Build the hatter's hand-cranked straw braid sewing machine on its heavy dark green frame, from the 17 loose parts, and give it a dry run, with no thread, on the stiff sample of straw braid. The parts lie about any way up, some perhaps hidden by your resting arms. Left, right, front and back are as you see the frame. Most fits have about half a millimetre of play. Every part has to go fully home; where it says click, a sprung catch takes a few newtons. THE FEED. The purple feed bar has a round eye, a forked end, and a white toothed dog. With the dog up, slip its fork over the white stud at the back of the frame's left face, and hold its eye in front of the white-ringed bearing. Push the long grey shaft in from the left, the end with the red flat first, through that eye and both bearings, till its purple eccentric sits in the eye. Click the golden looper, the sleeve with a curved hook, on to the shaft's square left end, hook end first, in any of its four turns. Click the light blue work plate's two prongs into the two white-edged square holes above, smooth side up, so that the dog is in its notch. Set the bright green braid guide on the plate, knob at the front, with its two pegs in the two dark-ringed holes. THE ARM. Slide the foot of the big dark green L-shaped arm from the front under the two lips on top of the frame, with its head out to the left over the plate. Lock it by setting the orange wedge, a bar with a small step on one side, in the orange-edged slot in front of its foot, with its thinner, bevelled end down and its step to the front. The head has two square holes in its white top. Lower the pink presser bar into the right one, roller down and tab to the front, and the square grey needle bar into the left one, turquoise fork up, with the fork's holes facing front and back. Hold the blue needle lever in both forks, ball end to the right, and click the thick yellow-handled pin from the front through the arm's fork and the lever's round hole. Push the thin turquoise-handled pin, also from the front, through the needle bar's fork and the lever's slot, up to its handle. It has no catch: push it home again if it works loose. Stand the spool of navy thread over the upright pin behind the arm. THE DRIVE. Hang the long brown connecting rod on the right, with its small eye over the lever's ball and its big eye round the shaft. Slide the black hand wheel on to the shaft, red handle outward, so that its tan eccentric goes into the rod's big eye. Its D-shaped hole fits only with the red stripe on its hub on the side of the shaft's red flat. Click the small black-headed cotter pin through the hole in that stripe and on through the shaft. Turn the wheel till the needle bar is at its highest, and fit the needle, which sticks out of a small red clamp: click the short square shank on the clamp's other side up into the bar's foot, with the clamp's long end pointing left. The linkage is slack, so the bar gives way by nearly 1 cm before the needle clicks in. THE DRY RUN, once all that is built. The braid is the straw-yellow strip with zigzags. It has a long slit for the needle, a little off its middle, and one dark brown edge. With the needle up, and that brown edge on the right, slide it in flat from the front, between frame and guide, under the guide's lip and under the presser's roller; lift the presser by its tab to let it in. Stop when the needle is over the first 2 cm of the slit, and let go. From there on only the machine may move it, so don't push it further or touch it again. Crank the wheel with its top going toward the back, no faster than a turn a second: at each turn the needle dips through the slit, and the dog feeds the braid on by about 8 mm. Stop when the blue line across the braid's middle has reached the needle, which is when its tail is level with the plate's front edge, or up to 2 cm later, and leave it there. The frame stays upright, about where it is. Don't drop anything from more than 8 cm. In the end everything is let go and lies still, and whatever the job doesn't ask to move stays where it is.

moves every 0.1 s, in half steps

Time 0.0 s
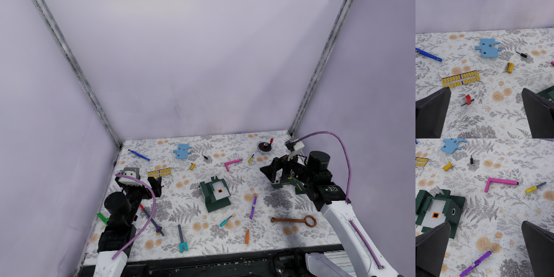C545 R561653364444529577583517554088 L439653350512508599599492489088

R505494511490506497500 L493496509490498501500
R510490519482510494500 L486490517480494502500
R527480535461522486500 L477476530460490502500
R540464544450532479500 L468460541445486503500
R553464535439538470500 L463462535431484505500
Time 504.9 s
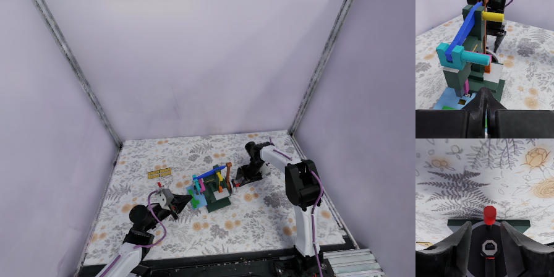C545 R538709374475597493535503406037 L481668336581493558558499419000

R497530492
R497530490
R499530490
R497530490
R499528490
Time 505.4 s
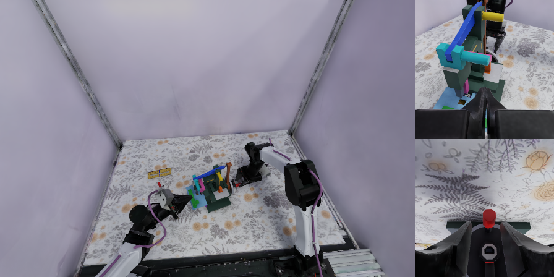C545 R538711373475597493535502406037 L481668336581493558558499419000

R499520494
R500510498
hold
hold
hold
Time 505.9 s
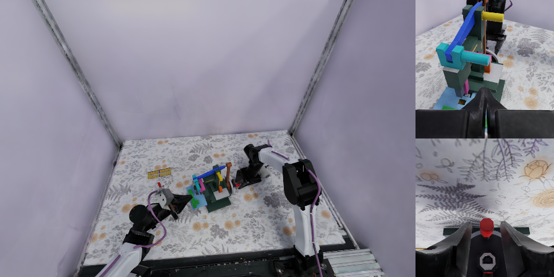C545 R538713373475597491536501407037 L481668336581493558558499419000

R500498500500502500464
R500498500500502500464
R500498500500500500476
R500498500500500500487
R500498500500500500487
R500498500500500500487
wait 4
R506498484496500500506
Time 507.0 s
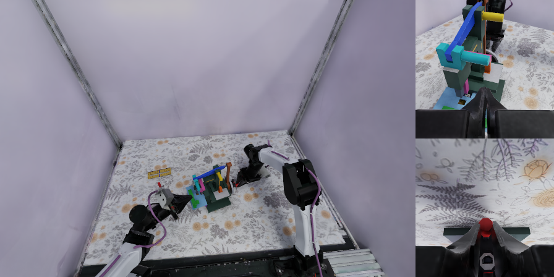C545 R538713373475597491535501406015 L481668336581493558558499419000

R511500469494498499500
R514496461
R518492460496500500500
R520484456
R521476452
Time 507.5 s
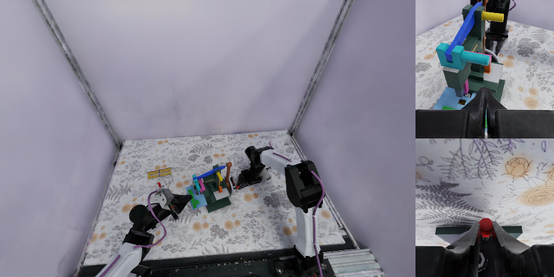C545 R539713369475596491535501406015 L481668336581493558558499419000

R519466452
R518460454
R513446469498500500500
R510434483502500502500
R507428495506500503500
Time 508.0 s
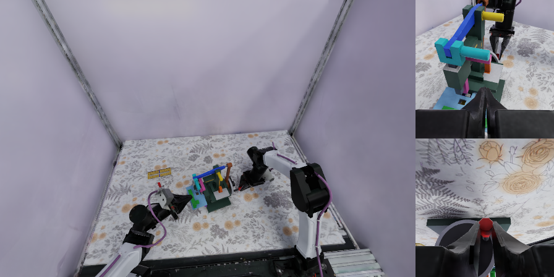C545 R540708365475596491534500406015 L481668336581493558558499419000

R501424506508500503500
R496428516508500503500
R494432526508500503500
R491440535510500505500
R490450539510500505500
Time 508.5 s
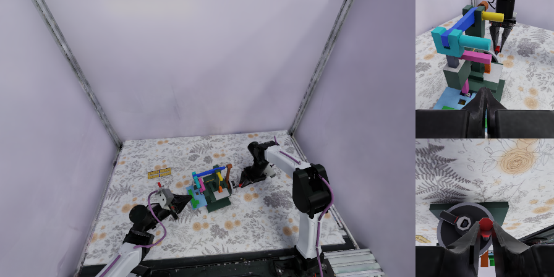C545 R540700366476597491535500406015 L481668336581493558558499419000

R490466537508500505500
R491482527
R494492520
R492492521
R491492527504500500500
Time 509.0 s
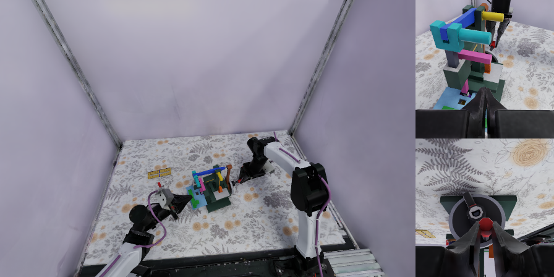C545 R539697369475597492535501406015 L481668336581493558558499419000

R491490527
R494492522504500500500
R496496518
R497496514
R497496512
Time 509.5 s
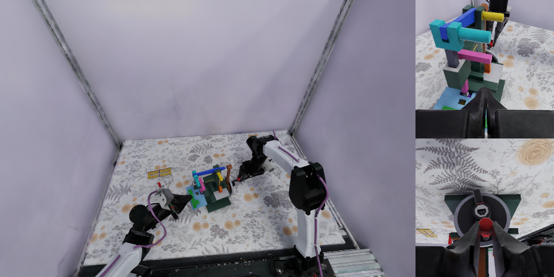C545 R538696371475597492535501406015 L481668336581493558558499419000

R497496512
R497496512
R497496512
R497496512
R499498508
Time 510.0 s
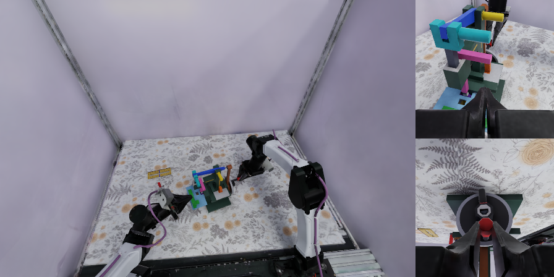C545 R538696372475597493535502406015 L481668336581493558558499419000

R500498504
hold
hold
hold
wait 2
R500498502500500500522 L488492523500492504538
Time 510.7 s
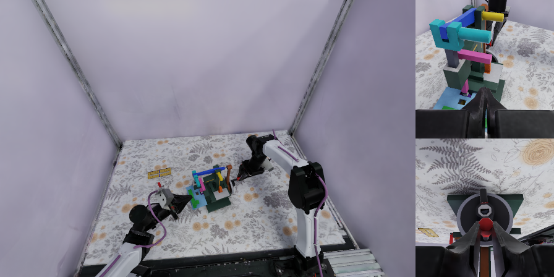C545 R538696372475597493535502406017 L481668336581493558558499419003

R500498500500500500522 L478484546501482506538
R500498500498500500518 L451472596498464516531
L427464638498448526500
R504492498 L402476665488436541500
R510488497 L387494672479430550500
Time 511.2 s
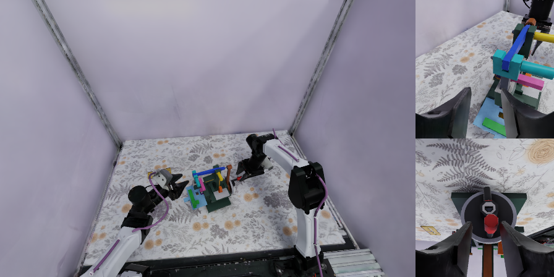C545 R537695373474597495535504406036 L473658356567499574574507433037

R513478495 L372532663462430567500
R515472491 L361560651448432577500
R517468490494500497500 L356594623433442590500
R521468490494500497500 L354616595420454599500
R524456482492500497500 L368638552406472604500
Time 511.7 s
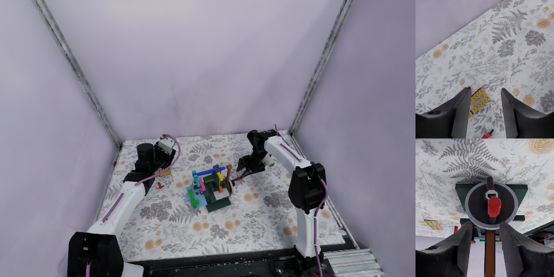C545 R538689374474596496534505406036 L452663388528542586586529458037

R526442476490500497500 L380646517395486607500
R511434427493498491500 L398650474384506601500
R498432375493496487500 L413648441374520597500
R478458329507478485500 L436638408367534584500
R462468310527462487500 L459628382362544573500
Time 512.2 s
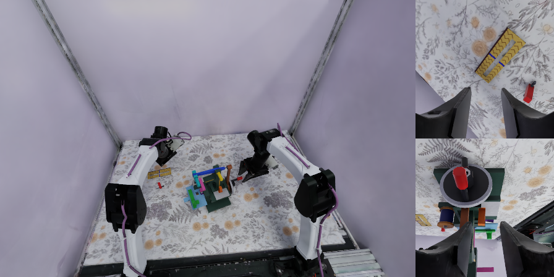C545 R537680358479597493539502408036 L436688393493590544565537434037

R452498331553438493500 L485604364368544554500
R446528370572424501500 L497578359378542539500
R440550418587414510500 L493546381411528526500
R433556447599406517500 L485524406440518516500
R422544474606402526500 L482502432465510511500
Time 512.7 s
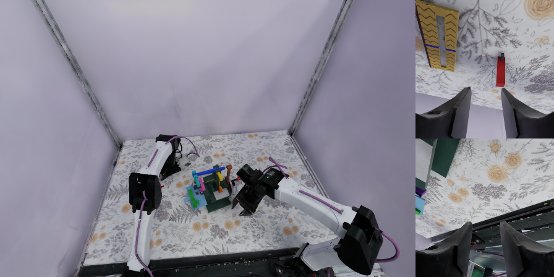C545 R527688327474595516577531445036 L437703380480598497547507412037

R414526492613400535500 L486496454477506508500
R411504508617404539500 L490496461481504506500
R408490513620408544500 L491494465483504506500
R413464524622418546500 L491494467483504506500
R419444530624424548500 L491494467483504506500
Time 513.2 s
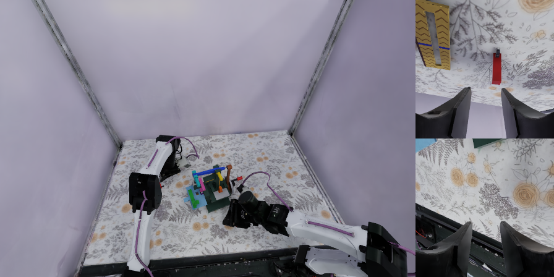C545 R516697321440570539580557519036 L436703378479597494546504411037

R431418548630434549500 L491494471485504505500
R441398553634438551500 L494496477490502503500
R460380564638446547500 L497498486494502501500
R477368574641454544500 L499498494
R499374578633466535500 L502496500
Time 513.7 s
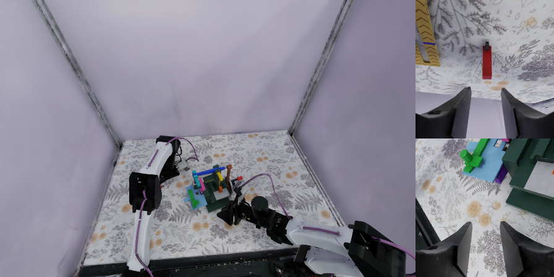C545 R510689332416526547554539575036 L435703374477596488545499411037

R509382569624472528500 L502496502
R514398546602478522500 L502496504
R513416527583484516500 L502496504
R510438505559488512500 L501494506
R507456495541492508500 L501494506
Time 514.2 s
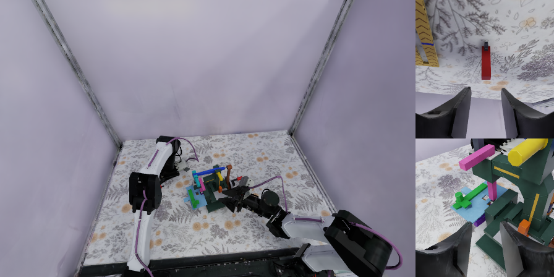C545 R511677342410498544543506590036 L435703374476596487545499411037

R507472493527494507500 L501494506
R509484495518498504500 L501494506
R509490495514498503500 L501494506
R511494495512500503500 L502494504
R508492497510500503500 L502496504
